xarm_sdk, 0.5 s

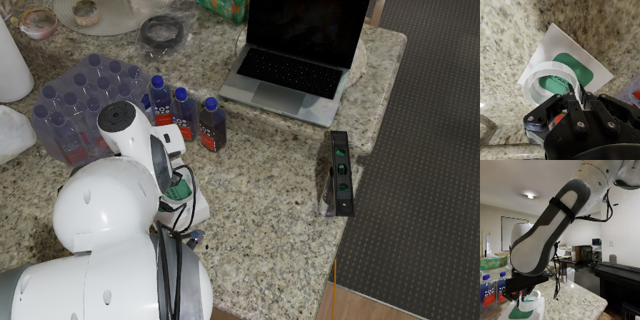R 486 214 102, 22 -1 -98, 13 99 2, 13. Camera -10 -130 1034, 54 16 -83, 29 -96 0
arm.set_servo_cartesian([486.5, 213.6, 101.5, 179.0, 12.8, 172.1])
arm.set_gripper_position(127)

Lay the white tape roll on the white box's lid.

arm.set_servo_cartesian([486.2, 238.5, 104.5, 180.1, 12.2, 173.6])
arm.set_gripper_position(5)
